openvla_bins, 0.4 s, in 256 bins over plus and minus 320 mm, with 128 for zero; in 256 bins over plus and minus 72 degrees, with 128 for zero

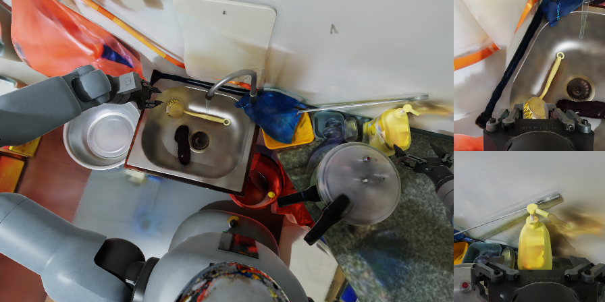R 534 -20 857, -2 -59 81, 100 -2 1, 103. L -223 -181 1001, 38 -7 92, 20 98 -1, 33. Camera 1061, 0 -22 -98

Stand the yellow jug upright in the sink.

128 108 155 128 128 128 255 128 128 128 128 128 128 79
